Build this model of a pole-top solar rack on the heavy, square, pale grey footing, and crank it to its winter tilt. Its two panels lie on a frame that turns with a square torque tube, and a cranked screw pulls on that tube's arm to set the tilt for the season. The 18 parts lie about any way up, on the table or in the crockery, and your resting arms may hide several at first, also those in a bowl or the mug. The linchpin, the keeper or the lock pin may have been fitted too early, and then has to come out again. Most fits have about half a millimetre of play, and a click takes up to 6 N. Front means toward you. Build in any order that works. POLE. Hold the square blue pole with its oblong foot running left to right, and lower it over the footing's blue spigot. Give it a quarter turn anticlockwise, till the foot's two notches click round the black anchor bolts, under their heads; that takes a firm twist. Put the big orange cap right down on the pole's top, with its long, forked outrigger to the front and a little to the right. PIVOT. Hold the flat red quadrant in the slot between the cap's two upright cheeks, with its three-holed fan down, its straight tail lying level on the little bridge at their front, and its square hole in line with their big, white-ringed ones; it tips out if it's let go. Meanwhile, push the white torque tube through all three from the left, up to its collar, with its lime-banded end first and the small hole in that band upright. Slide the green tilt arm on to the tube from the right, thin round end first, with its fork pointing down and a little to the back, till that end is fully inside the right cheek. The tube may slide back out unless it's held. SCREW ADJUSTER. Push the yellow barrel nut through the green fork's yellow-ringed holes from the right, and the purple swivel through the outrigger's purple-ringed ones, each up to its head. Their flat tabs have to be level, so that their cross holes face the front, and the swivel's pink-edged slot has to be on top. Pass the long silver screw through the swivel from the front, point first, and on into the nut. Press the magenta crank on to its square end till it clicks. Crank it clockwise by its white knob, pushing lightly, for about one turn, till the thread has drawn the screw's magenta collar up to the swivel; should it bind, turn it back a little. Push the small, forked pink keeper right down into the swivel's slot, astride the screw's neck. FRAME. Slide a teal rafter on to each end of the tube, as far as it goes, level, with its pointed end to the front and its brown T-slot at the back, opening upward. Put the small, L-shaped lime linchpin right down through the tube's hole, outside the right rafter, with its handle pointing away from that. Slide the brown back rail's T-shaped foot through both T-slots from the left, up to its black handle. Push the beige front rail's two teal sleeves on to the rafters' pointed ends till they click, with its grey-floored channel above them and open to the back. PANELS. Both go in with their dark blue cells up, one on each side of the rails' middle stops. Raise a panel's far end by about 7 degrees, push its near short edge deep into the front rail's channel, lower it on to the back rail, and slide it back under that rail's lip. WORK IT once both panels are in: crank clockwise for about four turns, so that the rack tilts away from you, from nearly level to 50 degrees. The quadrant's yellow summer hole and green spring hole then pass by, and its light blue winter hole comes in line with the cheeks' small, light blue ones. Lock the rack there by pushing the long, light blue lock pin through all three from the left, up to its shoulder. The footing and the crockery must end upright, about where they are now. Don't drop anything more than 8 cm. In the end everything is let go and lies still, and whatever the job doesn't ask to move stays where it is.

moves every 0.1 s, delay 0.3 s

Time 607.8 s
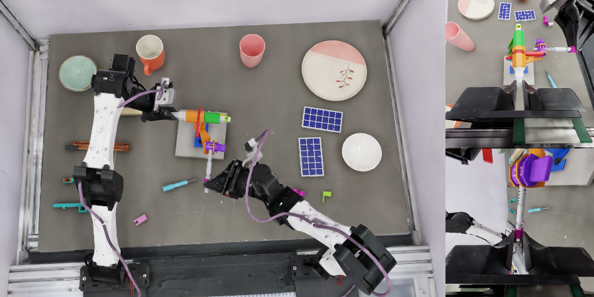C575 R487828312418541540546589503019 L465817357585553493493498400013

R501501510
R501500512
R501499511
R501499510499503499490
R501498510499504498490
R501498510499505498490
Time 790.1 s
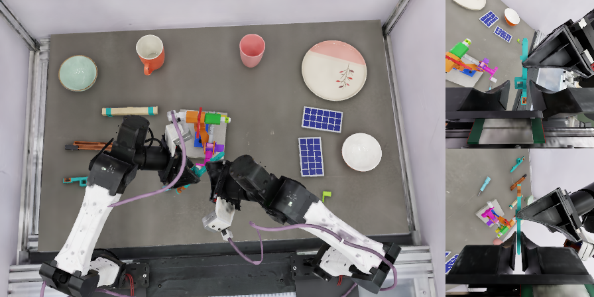C575 R488782312425563519440423520008 L482785310587549510535454418046

hold
L492497497
L485495494499501501500
L485495493
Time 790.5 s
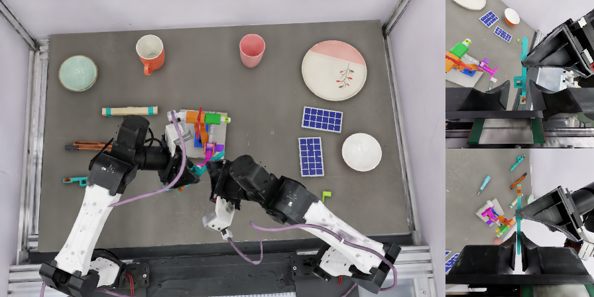C575 R488782312425564519440423520008 L482785310587549510535454418046

L483493493
L484493493
L485493494
L489494495
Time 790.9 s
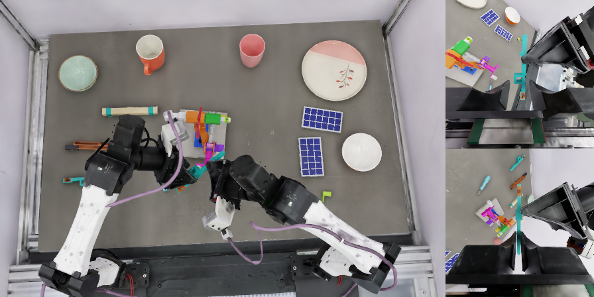C575 R488782312425564519440423520008 L479784310586550510536454419046

L489494497499501499500
L487493500500500499500
L489493502
L493497501
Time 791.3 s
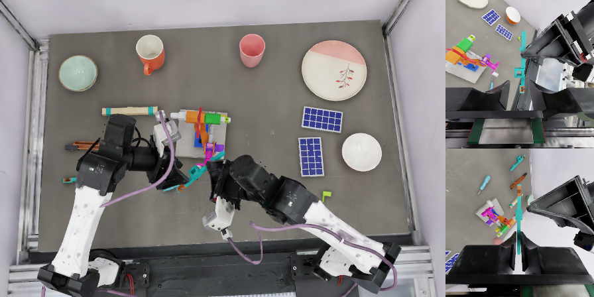C575 R488782312425564519440423520008 L476782309586550510536455418046

L498501498498502499500
L499503498497502499500
L499503499497502499500
L499503500498502499500
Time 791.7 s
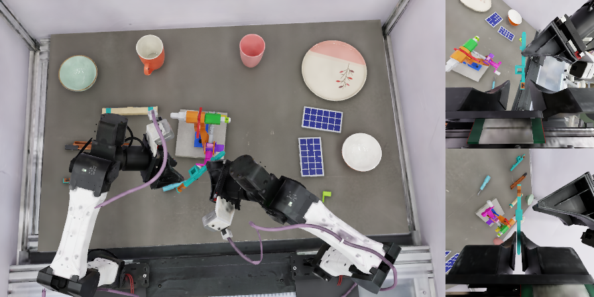C575 R488782312425563519440423520008 L473779309586550513537456418046

L500502501
hold
hold
hold
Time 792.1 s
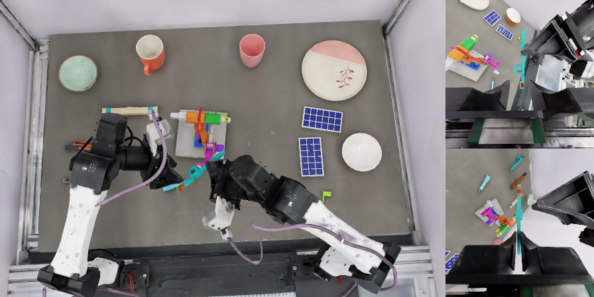C575 R488781312425563519440423520008 L473780309586549511536455418046

hold
hold
hold
R502495504497507503493 L494499499500498503500
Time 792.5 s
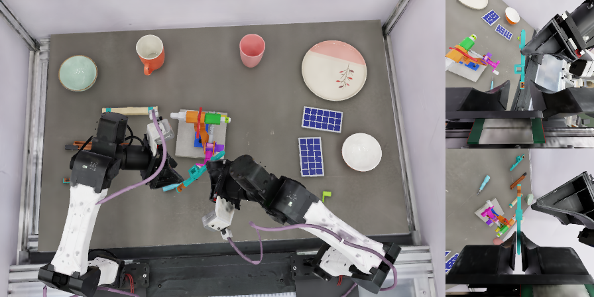C575 R488781312425563519440423520008 L473780309587549509535454418046

R504489508494514507493 L489497498499496505500
R505489510493517509493 L487493499501495507500
R506489511494518511493 L487492501502493508500
R506492510494518511493 L490494502503493509500
R506497510494518510493 L491496503502493509500
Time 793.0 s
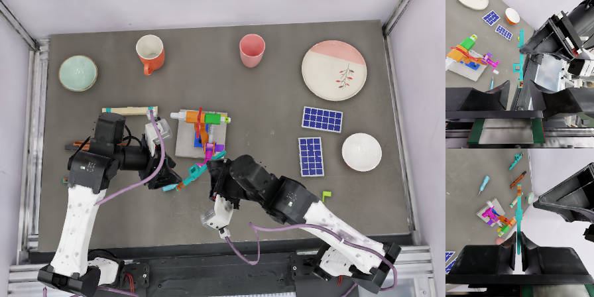C575 R489781313425562522443422526008 L472778309586549511536455418046

R505502510493518508493 L491497503502493509500
R504505510493517508493 L491498503502493509500
R504506510493517507493 L491500505502493510500
R506506510494517508493 L492501506501494510500
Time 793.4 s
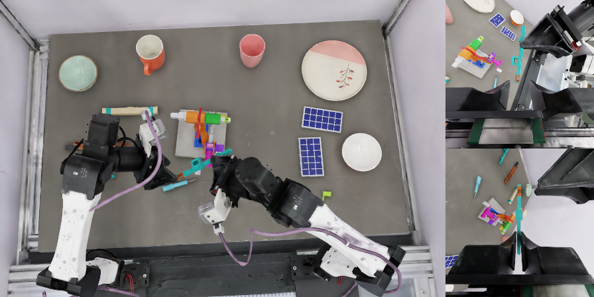C575 R491778316423556532458419540008 L469773309583553517541461418046

R506503509494517508493 L492503509502495511505
R506503509494517508493 L492505510502496511505
R505502509494517509493 L492507512503497511505
R505504510494517509493 L492508512504499511500
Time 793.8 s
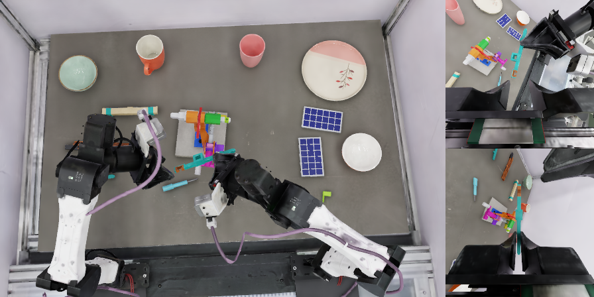C575 R492781318425554539470420552008 L467770310579556523547467418047

R506506509494517508493 L492509515505500511500
R506505509494518508493 L492510517505501511500
R506504509495518508493 L492511518505502510500
R506505509495518508493 L493512518505503510500
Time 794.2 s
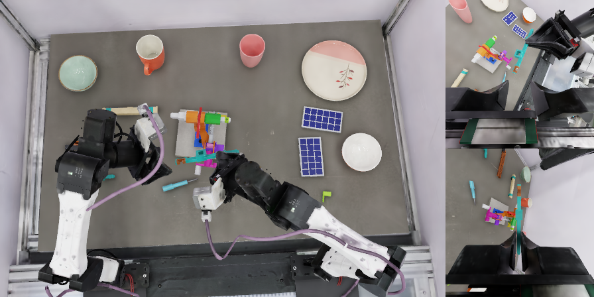C575 R494782320428551546484422561008 L465770314575561525550472418052

R507506510494518508493 L494512517505504510500
R508506510494518508493 L494512518505504509500
R507506510494518509493 L493512518505504509500
R507508510494518508493 L493514518505504509500
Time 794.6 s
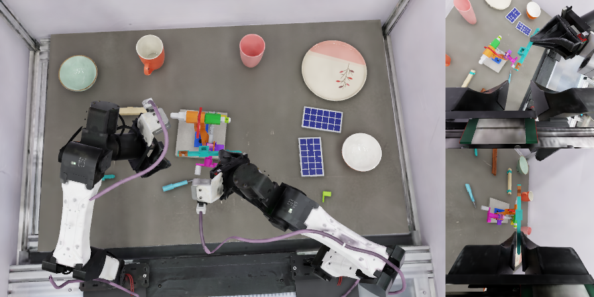C575 R495783322431550553497425566008 L465772318573564525548478415052

R507509509494517508493 L492514518505504508500
R506508509494517508493 L492514519505504508500
R506510509494518507493 L492514519505504508500
R506510510494518507493 L493513520505505507500
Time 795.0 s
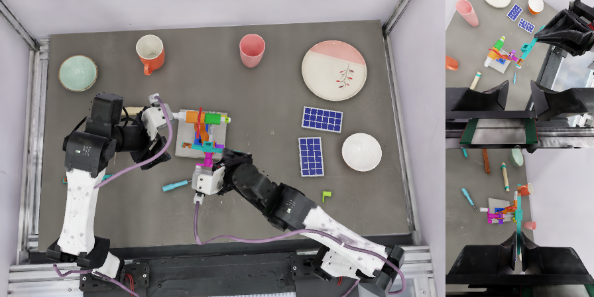C575 R497785324437548561515430570008 L464775324571567523543484411052

R507512511494519507493 L492514519505505507500
R507514512493519506493 L492514518505505507500
R507515512493519506493 L493515517504506507500
R507515512493518506493 L494514516504506506500
